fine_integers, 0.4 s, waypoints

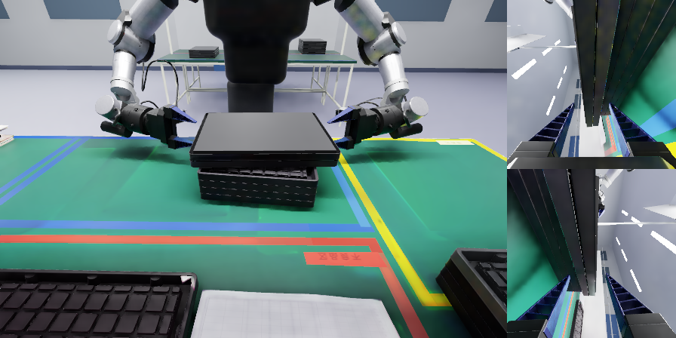R 255 -181 110, 29 95 -9, 2 9 100, 69. L 248 220 109, 29 -95 -8, -3 8 -100, 70. Camera 915 -4 406, -84 0 -54, -1 100 1
25468,-18131,11048,3145,21587,19755,6944,24767,21992,10925,-3288,21565,-19841,6968

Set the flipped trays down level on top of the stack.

25865,-18406,14385,1151,24816,18209,7016,25388,22308,14282,-1330,24800,-18191,7040
